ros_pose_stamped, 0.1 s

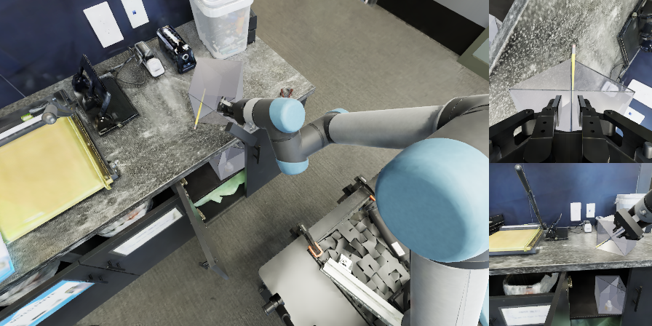R 754 154 495, 76 18 -63, 46 54 70, 20. Camera 298 384 1147, 37 -25 -89, -56 -83 0
pose: {position: {x: 0.7539, y: 0.1543, z: 0.4952}, orientation: {x: 0.394, y: 0.812, z: 0.272, w: 0.333}}
gripper: {position: 0.0199}

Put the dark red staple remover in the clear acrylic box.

pose: {position: {x: 0.7484, y: 0.1581, z: 0.5064}, orientation: {x: 0.394, y: 0.812, z: 0.272, w: 0.334}}
gripper: {position: 0.0498}
